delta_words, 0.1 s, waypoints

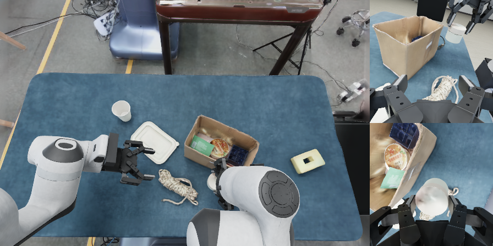R 107 666 83, -14 97 18, 9 19 -98, 51. L -99 697 143, 89 46 -2, 8 -20 -98, 80. Camera 870, 1 92 39, 100 -1 0

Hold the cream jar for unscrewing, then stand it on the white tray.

R left 40 down 20 away 10 tipnear 2 close 40 L down 10 near 15 tipaway 3 ccw 2 tipright 4 open 1
